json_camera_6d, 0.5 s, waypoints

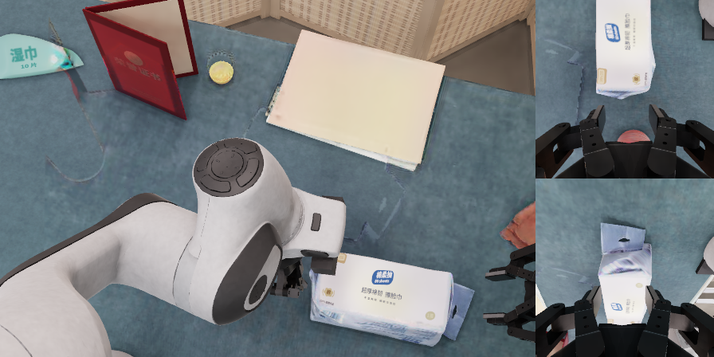R 325 167 832, -49 24 84, -19 91 -37, 50. L 49 122 847, 26 41 87, -19 91 -37, 50. Camera 1005, 0 -38 -92
{"right": {"position": [0.325, 0.167, 0.832], "rotation": [0.851, 0.336, 0.403, -0.187, 0.912, -0.366], "gripper": 0.050}, "left": {"position": [0.049, 0.122, 0.847], "rotation": [0.947, 0.065, -0.315, -0.185, 0.911, -0.369], "gripper": 0.050}}

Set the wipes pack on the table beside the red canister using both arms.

{"right": {"position": [0.325, 0.170, 0.837], "rotation": [0.853, 0.340, 0.397, -0.185, 0.907, -0.378], "gripper": 0.050}, "left": {"position": [0.047, 0.123, 0.852], "rotation": [0.949, 0.064, -0.309, -0.183, 0.908, -0.377], "gripper": 0.050}}
